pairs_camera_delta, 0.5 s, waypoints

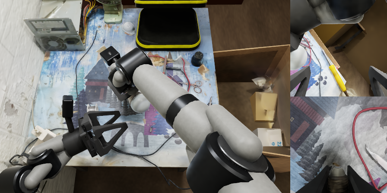R -59 -27 737, -17 16 97, 79 -57 23, 25. L -64 59 583, 89 -43 17, 30 27 -92, 79. Camera 711, -2 -41 -91

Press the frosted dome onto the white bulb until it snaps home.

R: position x=+1 y=+9 z=+20 rotation rx=+0.2 ry=+0.5 rz=+0.2 grip=-25 | L: grip=+1
